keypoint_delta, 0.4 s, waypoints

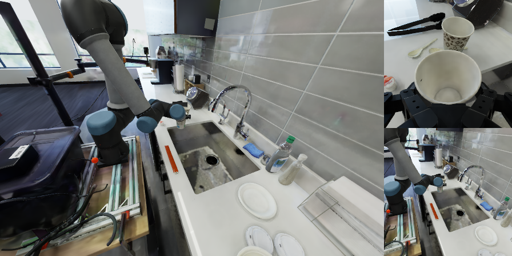R -55 455 797, 0 57 82, 100 0 0, 77. Camera 565, 3 56 83, 100 -5 0

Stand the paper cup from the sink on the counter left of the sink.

R478482514499500500499500501
